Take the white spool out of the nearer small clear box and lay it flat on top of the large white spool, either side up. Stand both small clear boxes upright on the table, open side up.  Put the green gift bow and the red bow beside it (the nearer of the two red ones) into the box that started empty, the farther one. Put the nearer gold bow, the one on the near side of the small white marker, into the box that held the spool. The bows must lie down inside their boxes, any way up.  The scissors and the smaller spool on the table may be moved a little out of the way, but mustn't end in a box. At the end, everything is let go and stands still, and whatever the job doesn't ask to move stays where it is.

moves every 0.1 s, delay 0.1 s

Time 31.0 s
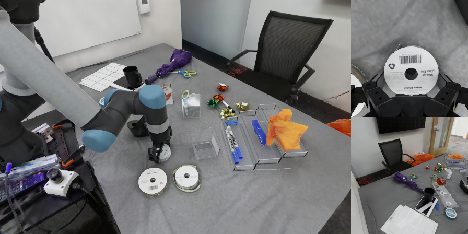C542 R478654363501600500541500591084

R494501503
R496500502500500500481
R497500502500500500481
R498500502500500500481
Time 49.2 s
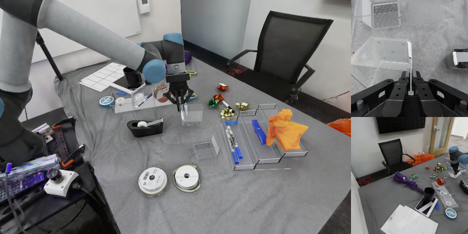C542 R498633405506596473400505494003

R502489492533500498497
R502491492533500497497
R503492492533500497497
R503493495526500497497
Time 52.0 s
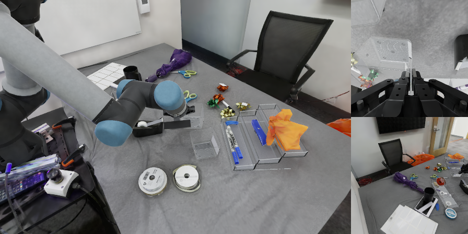C542 R498632397510578562401510503003

R501497501
R502497500
R502498500
R502498500
R501498500
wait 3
R500505500
R500511499
R499517498
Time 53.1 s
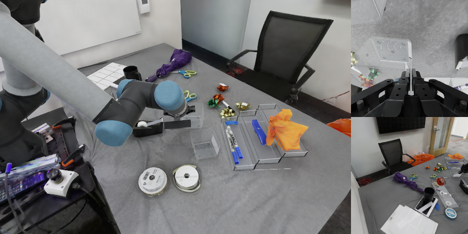C542 R498631397511578562401511503003

R499520498
R498521498
R498519499
R497515499500500501532
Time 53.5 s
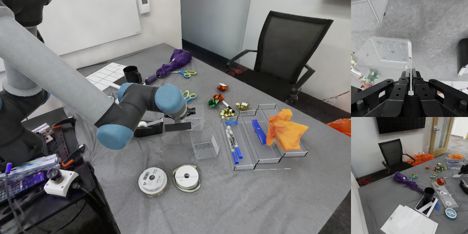C542 R499635397511578562401512503003

R497512500500500501532
R497509500500500501532
R497507500500500501532
R497506500500500501520
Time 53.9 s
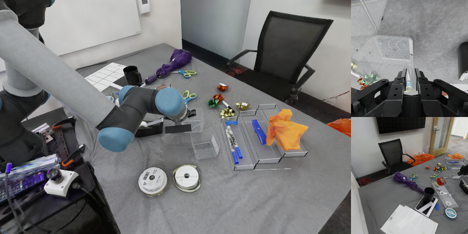C542 R499636397511578562401512503028

R497505500500500501507
R497505500
R498504500
R499502500
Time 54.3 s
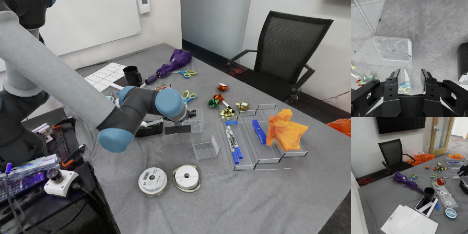C542 R498637397510578562401511503035

hold
hold
hold
hold
R501493499498501500521
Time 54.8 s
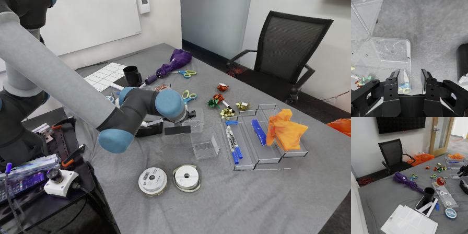C542 R498638397510578562401511503035

R501487499496502501521
R501481499494503501521
R501477500493503502520
R501480500494502501508
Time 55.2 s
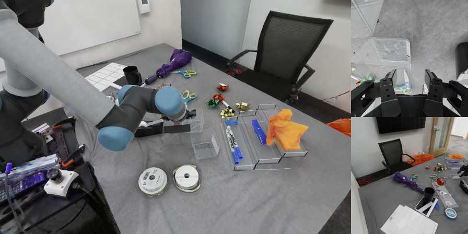C542 R498636396510580559401510504056

R501480500490504503509
R501480500486506504509
R501480500482508505519
R502479500479509506519
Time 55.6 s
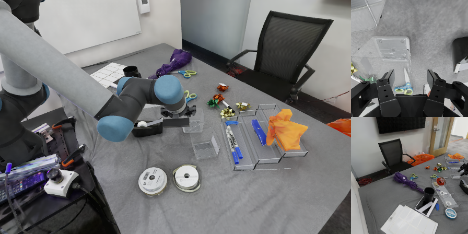C542 R497632396509585551400506507064

R502479500477510506519
R502478500477510506518
R502482500482508504510
R502485500488506502508
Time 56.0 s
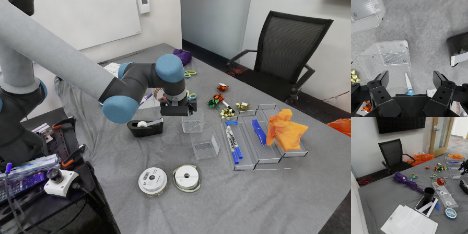C542 R497629396507594534401502514082

R502489501493503501500
R502492501496501500500
R502493501
R502494502
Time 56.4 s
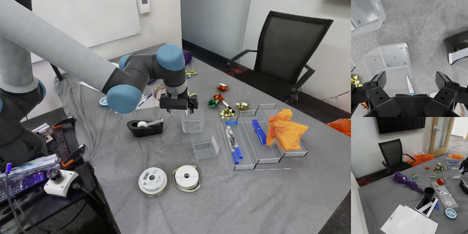C542 R498627396506596528401502517082

R501495502
R501496501
R501498501
hold
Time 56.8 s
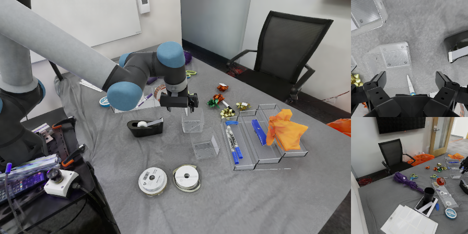C542 R498626396507596527401502517082

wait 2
R503502501
R511502504499501501500
R524504510498502502500
R538507518495503504500
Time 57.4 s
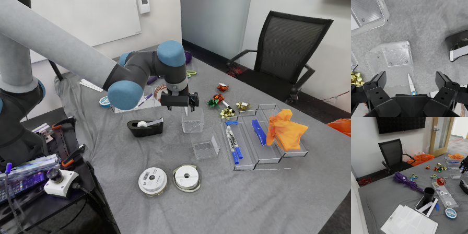C542 R501625397507596527401503517082

R552510527493504505500
R563513536491504506500
R569517545490505506500
R571520554489505506500
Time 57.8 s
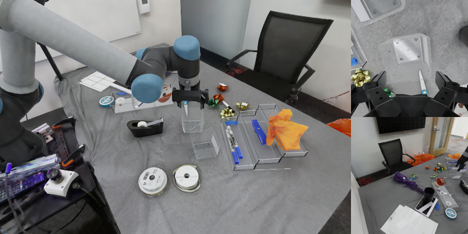C542 R515627405504598520402500520082

R569523561488505505500
R563525566487505504500
R556527567487505503500
R546527565488505503500
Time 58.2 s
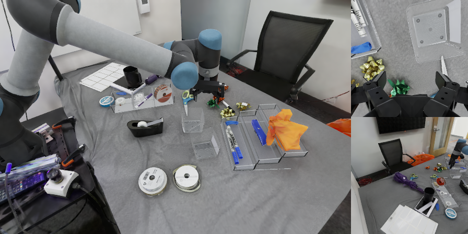C542 R530631417502599511403499524082

R536526560489505502500
R526523551491504502500
R517519538493503501500
R510515525496502501500
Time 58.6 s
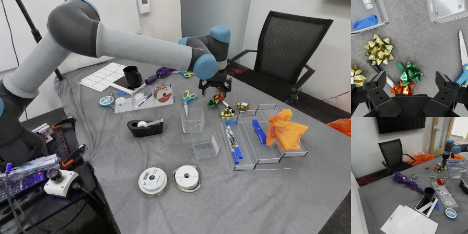C542 R539635431501600503404500527082

R505511514
R502509507
R500507503
R499507501
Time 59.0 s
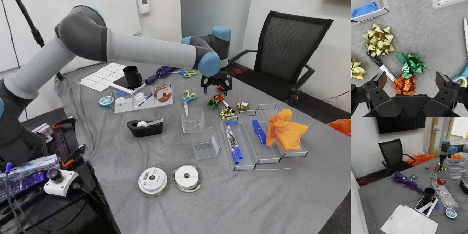C542 R540636435501600501404500528082

R499506500
R499505499
R499503499
hold
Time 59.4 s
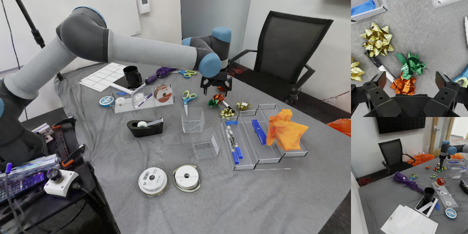C542 R540638435500600501404500529082

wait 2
R500505499500499500500
R500511498500497500500
R500516497500496500500
R500521496500495500500
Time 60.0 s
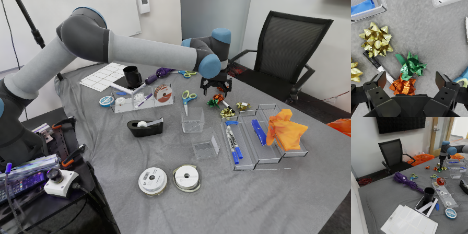C542 R540640435500600501404500527082

R499523496500494500500
R499524496500494500500
R499525495500494500500
R500520496500496500500
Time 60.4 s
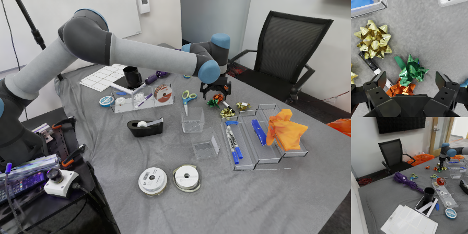C542 R540645434500600501403500523082

R500517497
R500514497
R500509498500499500460
R500506498500500500460
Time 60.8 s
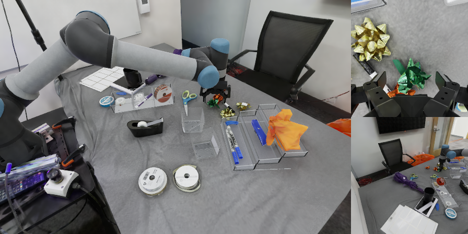C542 R540649434500600501402500520082

R500504498500500500460
R501502498
R501502498500500500460
R501501498500500500460
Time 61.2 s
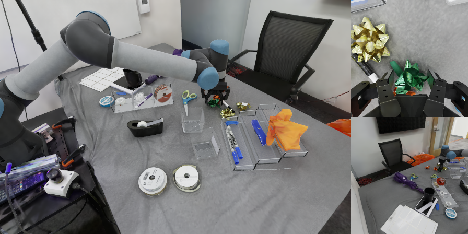C542 R540649434500600501402500520043

R501501499500500500460
R501500499500500500460
R500500500500500500469
R500499500500500500472
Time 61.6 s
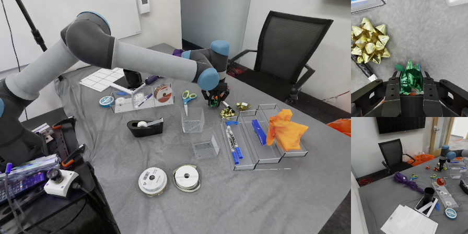C542 R540650433500600501402499520028

R500499500500500500472
R500499500500500500472
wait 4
R501493501
R501487501
R501481501
R501476501
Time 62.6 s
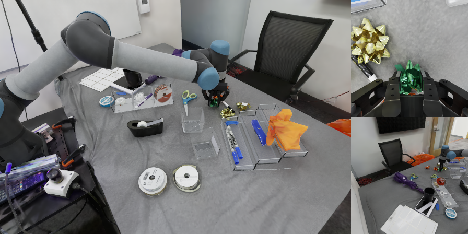C542 R540649433499600501402499520028

R501473501
R501476501
R501475501
R501474501
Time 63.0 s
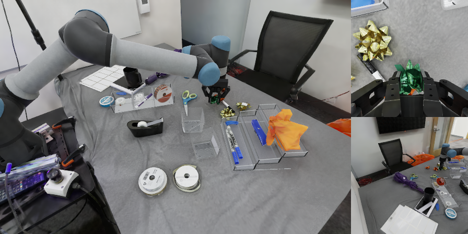C542 R540644433499600501402499520028

R500473501
R500471501
R500471501
R501475501
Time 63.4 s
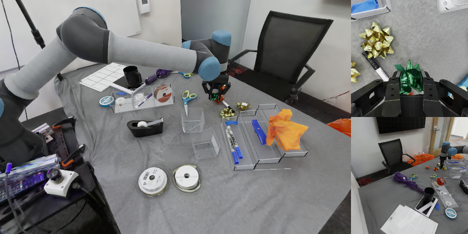C542 R539639433499600501402499520028

R501480501
R501486501
R501490501
R501493501
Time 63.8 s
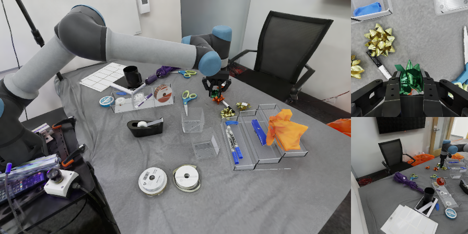C542 R540635433499600501402499520028

R501494501
R501495501
R500496500
R500498500
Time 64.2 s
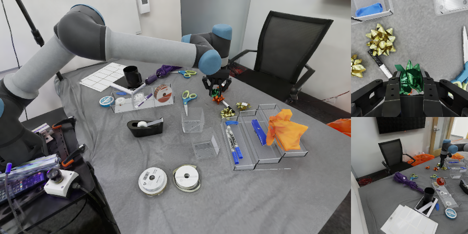C542 R540634433500600501402499520028

hold
hold
R499502500
R499502500
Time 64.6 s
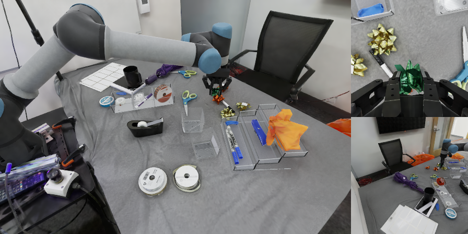C542 R540634433500600501402499520028

R499502500
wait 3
R498499496500502500490
R493495485500507500490
R484488468500515500490
R472482449500523500490
R458477434500531500490
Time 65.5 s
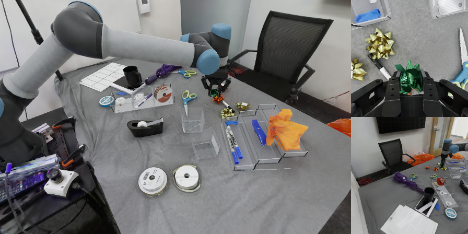C542 R537632429500600501404499527028

R445475424500537500490
R434476421500539500490
R430479425500539499490
R432484435500534499490
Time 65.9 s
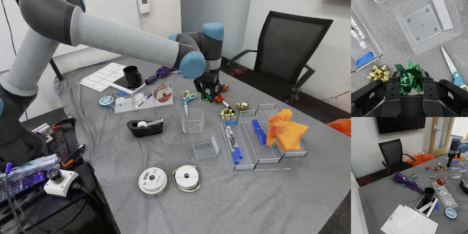C542 R524627412500600501416499555028

R445489451500527500490
R462493467500518500490
R477496481500511500490
R489498489500506500490
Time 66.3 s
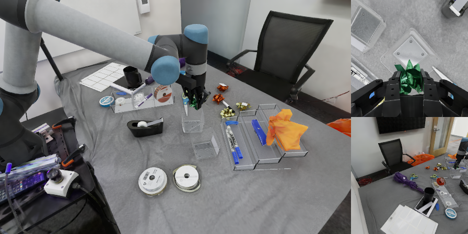C542 R511624401500600501430500571028

R495499494
R498499497
R500499498
hold
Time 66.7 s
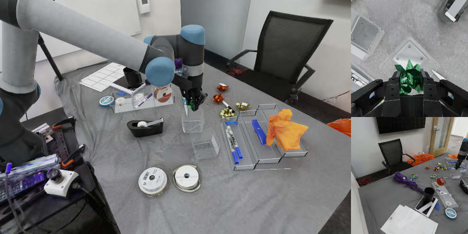C542 R510624400500600501431500573028

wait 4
R500506500
R501512500
R501518500
R500523501
R499527501
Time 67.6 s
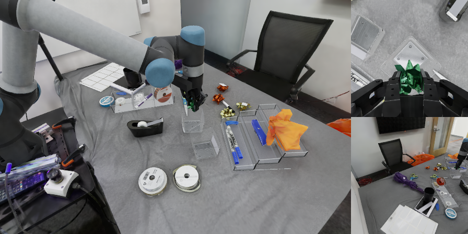C542 R511626399501600501432500573028

R499529501500499501490
R499526501
R499527501
R499527501
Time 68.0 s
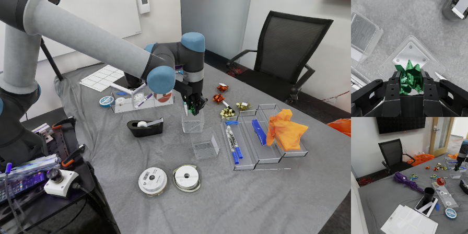C542 R511631399501600501431500573028

R498528501
R498530501
R498530501
R498531501500499501490
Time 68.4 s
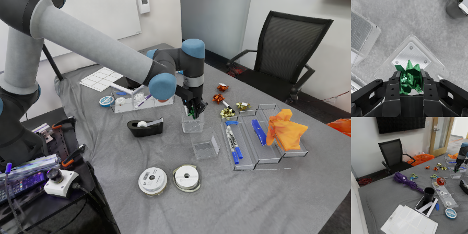C542 R511636399501600501431500573028

R498527501
R498523501
R498519501
R498515501500499500530
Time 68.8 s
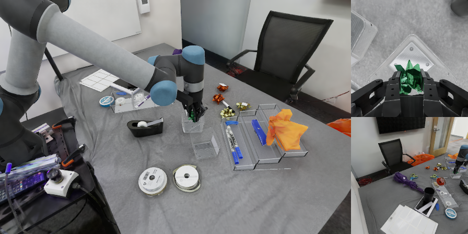C542 R511641399501600501431500572028

R498512501500499500530
R497509501500499500530
R497507501500500501530
R497506501500500501524
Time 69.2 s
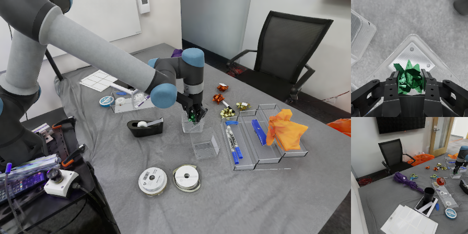C542 R511643399501600501430500572048

R498506501500500501510
R498504501
R499503501
hold
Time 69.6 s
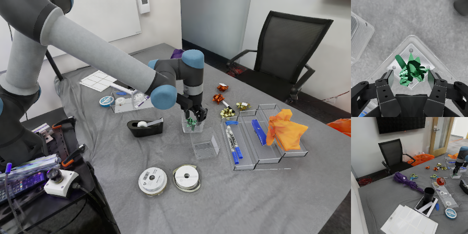C542 R511644399500600501430500572058

hold
hold
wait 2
R501492500500500500509
R501486500500500500509
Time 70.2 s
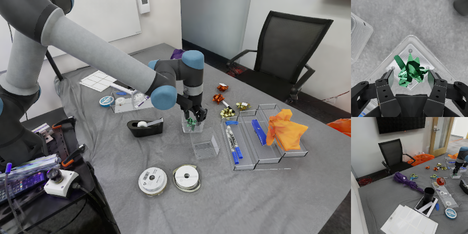C542 R510645400500600501430500572058

R501480500500500500509
R501475500500500499509
R501472500
R502476500
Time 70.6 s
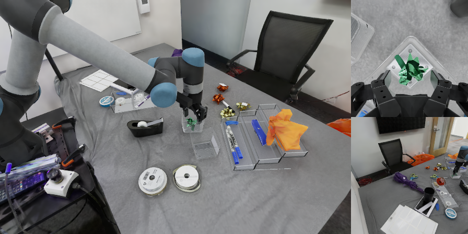C542 R510641400500600501430499572067

R502476500500500499516
R502475500500500499516
R502473500500500499516
R502471500500500499516
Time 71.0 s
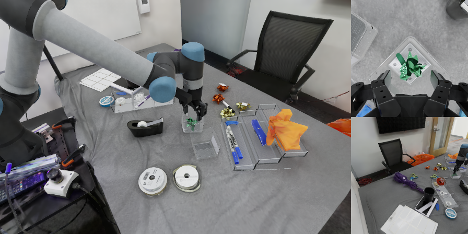C542 R510637400500600501430499572079

R502470500
R502475500
R502481500
R502486500
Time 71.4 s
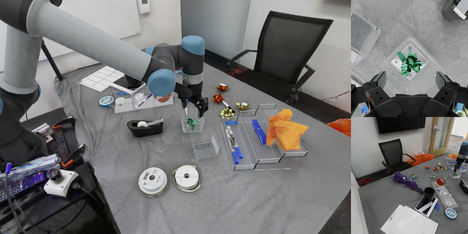C542 R510631400500600501430499572083

R502490500
R502493500
R502496500
hold
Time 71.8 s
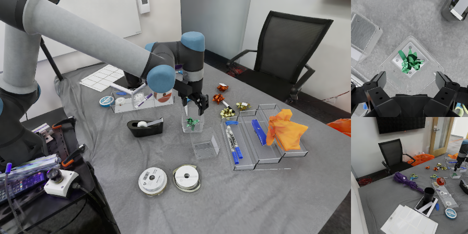C542 R510629400501600501430500572083

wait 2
R500502499
R499502499
R499502500
R499502500
R499502500
R499502500
R499502500
R503502502500501501500
R514503510500505500500
R530504521500510500500
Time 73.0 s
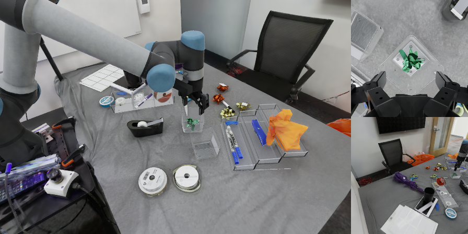C542 R511629400501600501431500572083

R548506536500515499500
R563509552500521499500
R572513566501526498500
R575518578501529498500
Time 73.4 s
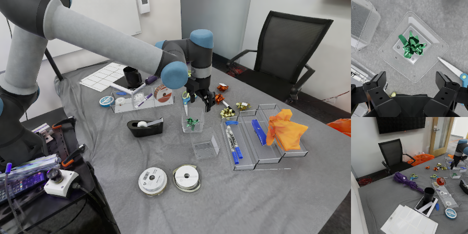C542 R523630409502600501441500581083

R572521586502532498500
R564524589502532498500
R553526588502531498500
R541526582502528498500
